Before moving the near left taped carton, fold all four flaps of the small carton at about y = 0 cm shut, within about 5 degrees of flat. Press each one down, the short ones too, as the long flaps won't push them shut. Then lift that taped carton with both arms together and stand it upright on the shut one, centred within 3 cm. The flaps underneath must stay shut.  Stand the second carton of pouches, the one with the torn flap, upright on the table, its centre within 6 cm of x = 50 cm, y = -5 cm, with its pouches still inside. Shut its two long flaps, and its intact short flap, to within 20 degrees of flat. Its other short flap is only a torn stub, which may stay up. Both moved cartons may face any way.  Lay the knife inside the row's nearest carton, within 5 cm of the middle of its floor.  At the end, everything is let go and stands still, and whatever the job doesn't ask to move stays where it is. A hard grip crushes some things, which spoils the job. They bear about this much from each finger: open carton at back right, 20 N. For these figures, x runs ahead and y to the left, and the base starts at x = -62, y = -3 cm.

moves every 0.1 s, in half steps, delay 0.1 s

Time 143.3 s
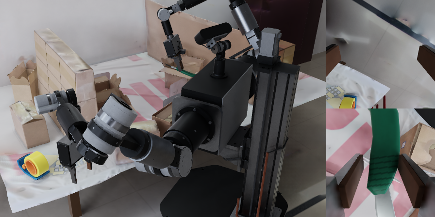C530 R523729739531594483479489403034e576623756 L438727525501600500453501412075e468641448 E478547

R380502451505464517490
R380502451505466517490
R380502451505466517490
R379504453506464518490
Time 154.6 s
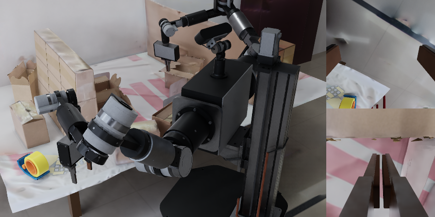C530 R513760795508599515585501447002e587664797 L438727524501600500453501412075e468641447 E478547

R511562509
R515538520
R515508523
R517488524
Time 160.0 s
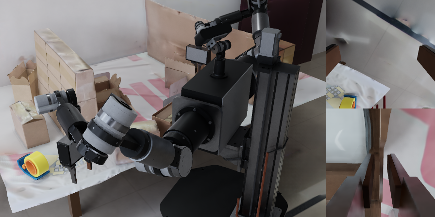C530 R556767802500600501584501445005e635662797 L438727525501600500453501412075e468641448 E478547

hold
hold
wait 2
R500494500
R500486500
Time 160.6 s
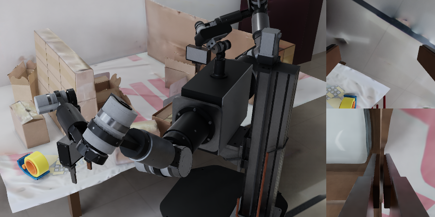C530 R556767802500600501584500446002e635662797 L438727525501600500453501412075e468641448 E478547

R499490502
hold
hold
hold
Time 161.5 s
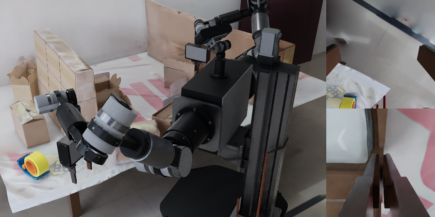C530 R554766807500600501587500451003e632661798 L438727525501600500452501412075e468641448 E478547

R462500531
R457500527
R456500526498498499500
R454502525
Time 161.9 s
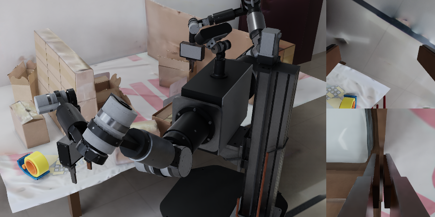C530 R545765813500600500588500453003e623661799 L438727525501600500452501412075e468641448 E478547

R454502522
R465500518
R477500512
R488502506
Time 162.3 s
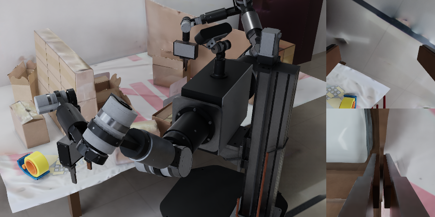C530 R538765817500600500588500453003e615661799 L438727525501600500453501412075e468641448 E478547

hold
hold
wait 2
R493500497502504501500
R485500493502508501500
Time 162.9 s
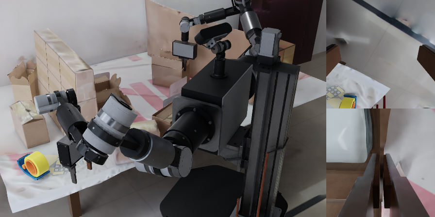C530 R536766817500600500588500452003e613660799 L438727525501600500453501412075e468641448 E478547

R476498488500514500500
R469500485500518500500
R463500483500518500500
R461500481500520500500
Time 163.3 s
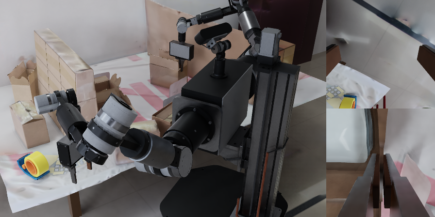C530 R530765814500600500581501442003e607659798 L438727525501600500452501412075e468641448 E478547

R458500479500522500500
R456500478500524500500
R453500475500526500500
R450500472500530500500
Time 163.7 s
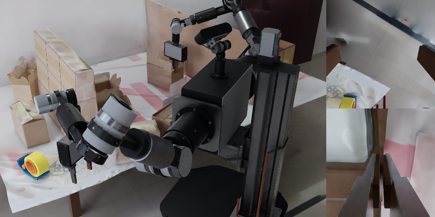C530 R521765809499600500569501427003e598657796 L438727525501600500452501412075e468641448 E478547

R446500469500534500500
R442500466500536500500
R439500464500536500500
R437500460500538500500
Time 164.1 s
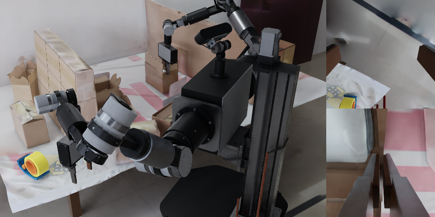C530 R508765802499600500546501411003e586656792 L438727525501600500453501412075e468641448 E478547

R440502454500538500500
R441502452500538500500
R443500449498536499500
R446500446498534499500
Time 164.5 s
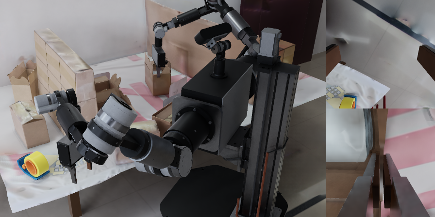C530 R495765792499600500519500402003e573654786 L438727525501600500453501412075e468641448 E478547

R449500443500530500500
R453500441501526498500
R458500438501522498500
R460500434500520500500
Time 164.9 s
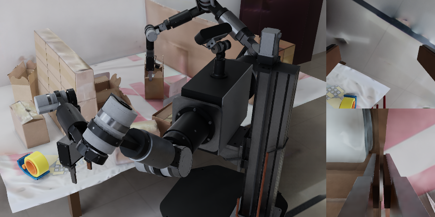C530 R485765779500600500498500400003e562653779 L438727525501600500453501412075e468641448 E478547

R465500433500516500500
R469500431500512500500
R474500427500510500500
R478500426500506500500
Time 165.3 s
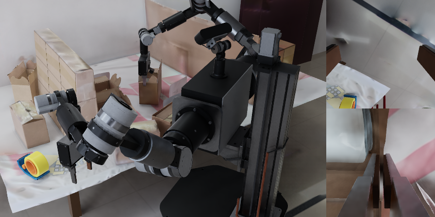C530 R478765764500600500487500401003e554652771 L438727525501600500453501412075e468641448 E478547

R482500426
R488500426
R492500427
R495500429500498500500
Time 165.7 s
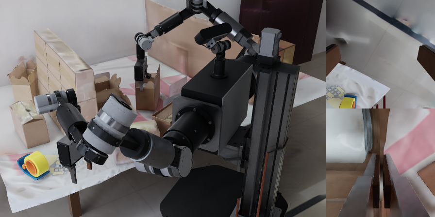C530 R475765748500600500486500401003e549650764 L438727525501600500453501412075e468641448 E478547

R498502442
R501504452500496500500
R501506473
R501508493
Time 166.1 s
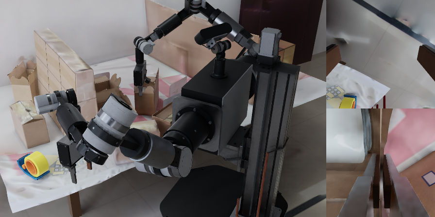C530 R475766738500600500489500401002e546648759 L438727525501600500453501412075e468641448 E478547

R500506500500500500520
R500502500500500500520
R500500500500500500507
hold
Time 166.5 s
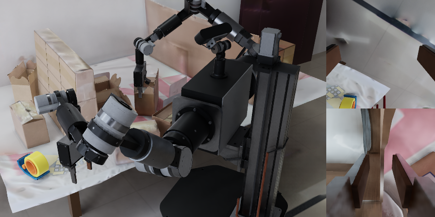C530 R475767738500600500489500401022e546648759 L438727525501600500453501412075e468641448 E478547

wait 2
R500476500
R500452500
R499422502
R500404500
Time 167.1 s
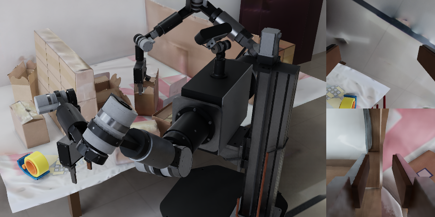C530 R476757738500600500489500401022e548645758 L438727525501600500453501412075e468641448 E478547

R497422500
R497444500
R498472499
R498492499
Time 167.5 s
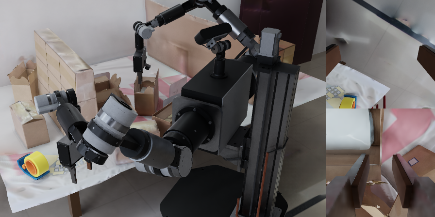C530 R475745738500600500489500401022e552640757 L438727525501600500453501412075e468641448 E478547

hold
hold
R485494524500500500483
R472488550501500498483
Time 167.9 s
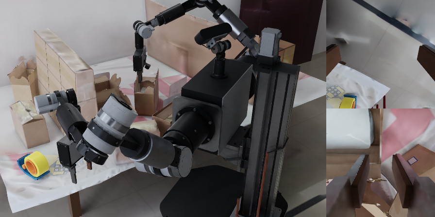C530 R474744740500600500489500401009e552641758 L438727525501600500453501412075e468641448 E478547

R460492578
R450494596
R454508592
R460522581
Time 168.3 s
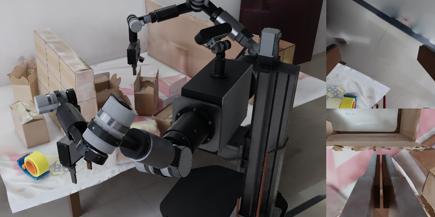C530 R465743759500600501489501401001e547648761 L438727525501600500453501412075e468641448 E478547

R477546548
R491564518
R513552506
R531536500
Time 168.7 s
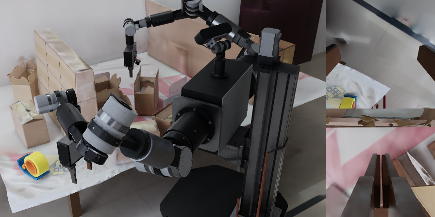C530 R463753765500600500489500401001e545655764 L438727525501600500453501412075e468641448 E478547

R549520496
R561512495
R555516499
R548526498
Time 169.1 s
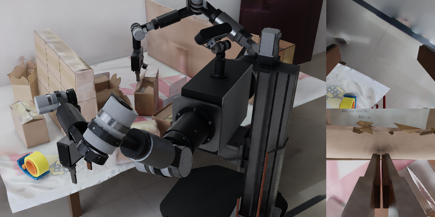C530 R473758764500600500490500401001e551651768 L438727525501600500453501412075e468641447 E478547

R535522498
R526516500
R513508500
hold
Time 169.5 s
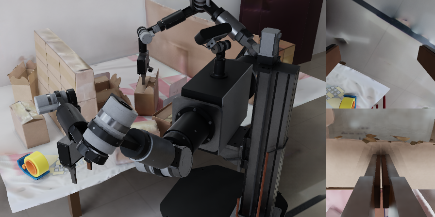C530 R479761764500600500489500401001e555649770 L438727525501600500453501412075e468641448 E478547

R502470501
R503440500
R513422497
R523416498
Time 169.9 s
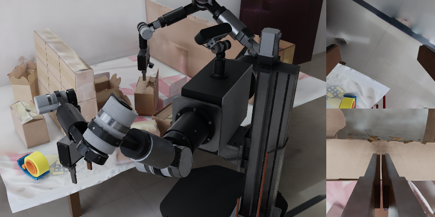C530 R481751763501600500489501401001e560645770 L438727524501600500453501412075e468641447 E478547

R561448495
R597482491
R606498494
R600504491
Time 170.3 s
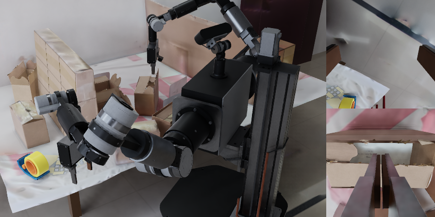C530 R498745761501600500490500401001e572637772 L438727524501600500453501412075e468641447 E478547

R563530495
R527552499
R496550502
R473540504
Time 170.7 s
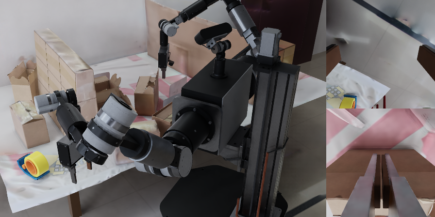C530 R506753761500600500489500401001e577636774 L438727525501600500452501412075e468641448 E478547

R452526505
R437512505
R439518505
R448530504
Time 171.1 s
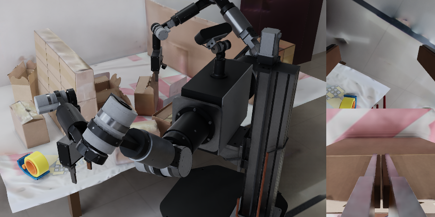C530 R494757763500600500489500401001e568641773 L438727525501600500452501412075e468641448 E478547

R465528502
R476520501
R489510501
R498504499
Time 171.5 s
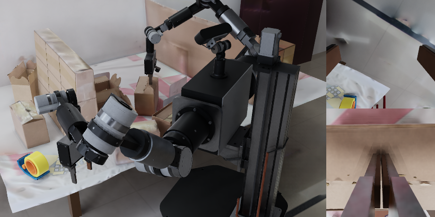C530 R488761763500600500489500401001e562645773 L438727525501600500453501412075e468641448 E478547

hold
hold
hold
hold
R500472500 L504506529502514501481
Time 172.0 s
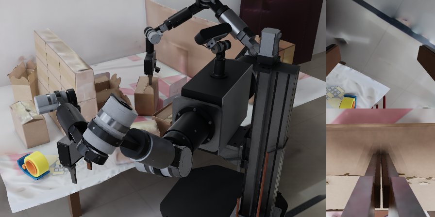C530 R488761763500600500489500401001e562644772 L438727525501600500453501412075e466640449 E478547

R498442499 L509510559504528501481
R498430470500498503500 L515518589504546501492
R502428444 L517522615506558502500
R505448411499484502540 L520524620507560501500
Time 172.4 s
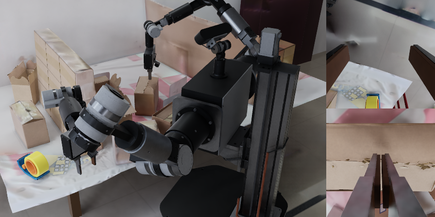C530 R488748757500600500490500400001e564639769 L441730543499600505427503432058e458636460 E478547

R507470387499470504540 L521526620507560501500
R508486377496456507533 L521526620509560502500
R509496375494444511515 L521524620509560502500
R510500374494440511505 L521524620506560502500
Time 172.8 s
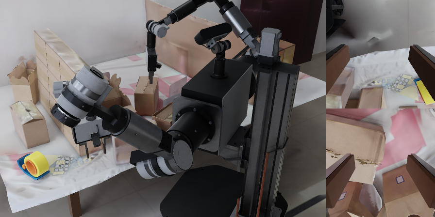C530 R489744731495600497522498403055e564634763 L445735570502599512404505472057e444634482 E478547

R511500372495440509500 L521526620506560502500
R511500372495442509500 L519526622509560502500
R510500374494442511500 L519524622509558502500
R510500374494440511500 L522524621507558501500
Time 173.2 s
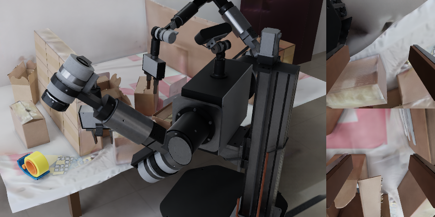C530 R492744703490599489563498422055e559634757 L448740596506599516402503517057e433638506 E478547

R511500372497440510500 L522526621507560501500
R512512375496456507500 L521532620506546502500
R511526380496470505500 L520538617504530501500
R509528410499486502500 L516534588502514501500
